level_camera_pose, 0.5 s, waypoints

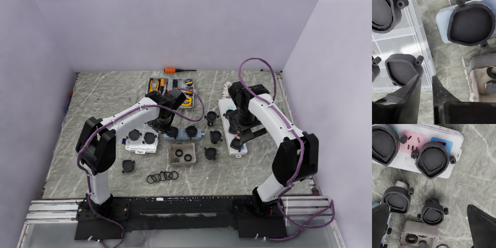R 225 812 458, 24 97 7, 33 -1 -94, 88. L -98 849 490, -9 94 33, 94 19 -28, 13. Camera 953, 1 85 52, 100 -1 0
R556703364524597507533499406088 L476712372491594533594519472013

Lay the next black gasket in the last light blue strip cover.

R556703364524597507533498406088 L492721338496597526600504499017
